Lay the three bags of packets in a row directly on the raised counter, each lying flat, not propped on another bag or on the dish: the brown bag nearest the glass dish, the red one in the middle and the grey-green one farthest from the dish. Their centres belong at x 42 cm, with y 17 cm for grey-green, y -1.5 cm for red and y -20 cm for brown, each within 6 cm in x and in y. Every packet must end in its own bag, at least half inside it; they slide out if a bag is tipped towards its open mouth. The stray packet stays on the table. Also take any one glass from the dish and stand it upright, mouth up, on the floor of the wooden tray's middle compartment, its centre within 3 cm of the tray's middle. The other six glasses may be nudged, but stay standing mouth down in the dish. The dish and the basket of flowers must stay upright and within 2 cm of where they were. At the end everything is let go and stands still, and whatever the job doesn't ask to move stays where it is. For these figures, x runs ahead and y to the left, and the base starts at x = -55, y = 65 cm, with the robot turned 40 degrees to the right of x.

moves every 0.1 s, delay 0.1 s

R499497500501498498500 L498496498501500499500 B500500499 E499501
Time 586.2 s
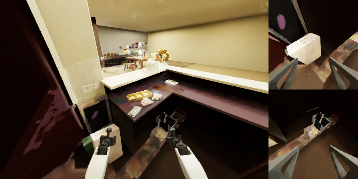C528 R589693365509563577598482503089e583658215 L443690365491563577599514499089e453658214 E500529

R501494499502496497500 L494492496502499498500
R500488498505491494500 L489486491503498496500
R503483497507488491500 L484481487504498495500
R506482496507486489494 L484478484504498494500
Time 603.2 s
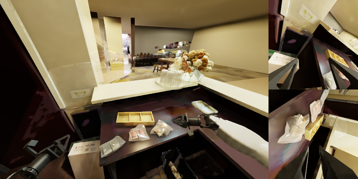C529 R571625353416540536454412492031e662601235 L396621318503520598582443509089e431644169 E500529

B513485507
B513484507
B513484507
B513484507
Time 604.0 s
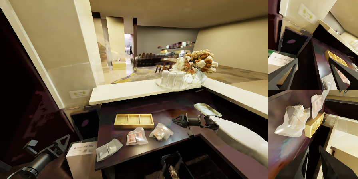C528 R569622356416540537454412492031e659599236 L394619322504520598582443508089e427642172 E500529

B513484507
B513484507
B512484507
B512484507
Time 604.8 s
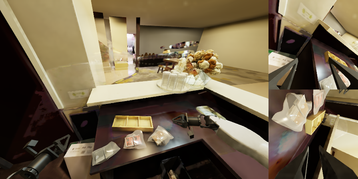C529 R569626353416540537454412492031e659602234 L393622319504520598582443508089e427645170 E500529

B513484506
B509488505
B506491503
B503495501
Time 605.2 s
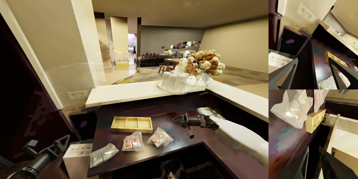C529 R572624351416540536454412491031e664600232 L397620314503520598582443509089e433643165 E500529

hold
hold
hold
hold
E414562
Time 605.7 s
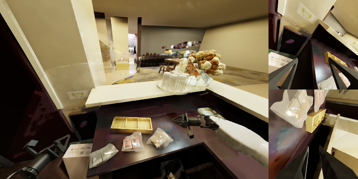C529 R572624350416540536454412492031e664600232 L397620314503520598582443509089e433643165 E498531

E414562
E448525
E492499
hold
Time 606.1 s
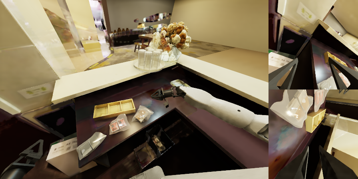C541 R536617363409540510458412479031e658593276 L379613278474520595576443533089e457636145 E483542

hold
R499507499500499500500
R499513498500498500500
R498524499500496500500
R496532496499494500500e493505506
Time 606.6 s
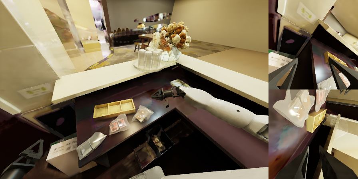C541 R537619364409541509458412476031e658594276 L379613278474520595576443533089e457636145 E483542

R495527497498496500500e496498508
R498516501500497500500
R501504508502498501500
R500510505
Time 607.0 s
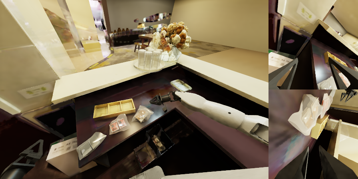C541 R535630361409540502460411476031e656596278 L379613278474520595576443533089e457636145 E483542

R497514499500498500500e499495507
R496513496e500491509
R500506501
R502495509502500500500
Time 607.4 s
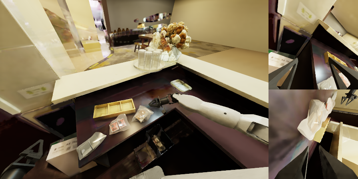C541 R534638358409541498461411476031e655595280 L379613278474520595576443533089e457636145 E483542

R501499507
R499507502501498500500e499493508
R498509499e500491508
R500505501
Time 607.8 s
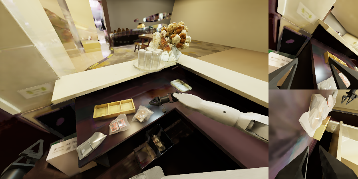C541 R534639360409541498461411474031e655594281 L379613278474520595576443533089e457636145 E483542

R501493508
R502494506
hold
hold
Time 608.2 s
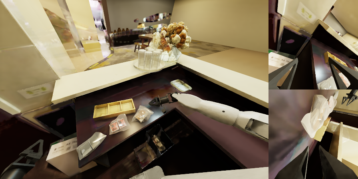C541 R534638361409541498461412473031e654593282 L379613278474520595576443533089e457636145 E483542

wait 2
R498504498
R495508495
R491512490
R489515487
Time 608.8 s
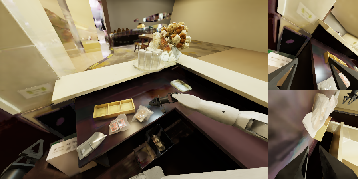C541 R534639361409541499461412473031e654593282 L379613278474520595576443533089e457636145 E483542

R487513484e498499503
R485509482e499497504
R485500485
R486498487
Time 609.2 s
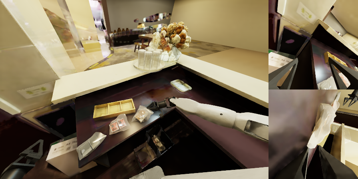C541 R529646354409540498461411474030e654594282 L379613278474520595576443533089e457636145 E483542

R488499487
R490500488
R494501493499499500470
R497501496499499500470e499497503
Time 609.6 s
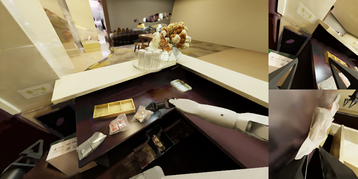C541 R526644352408540499462412473024e654594282 L379613278474520595576443533089e457636145 E483542

R499502499500500499484e500497503
R502511497500500496488
R503511498500500496488
R503511498500500496488
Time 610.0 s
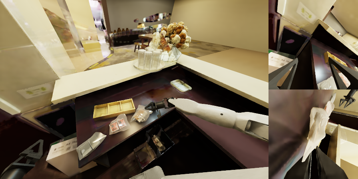C541 R523641351407536498466410473013e654593283 L379613278474520595576443533089e457636145 E483542

R502502497500500496490
R501493496500500497490
R500478495
R499465495499499500490
R500458497498500506490
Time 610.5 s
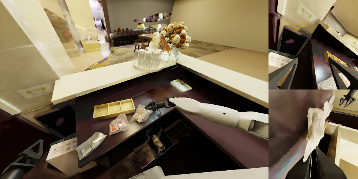C541 R523636349407538498464410475009e655591283 L379613278474520595576443533089e457636145 E483542

R501457500497502512493
R501457501495503515500
R499456498493502518500
R497449498496505516500
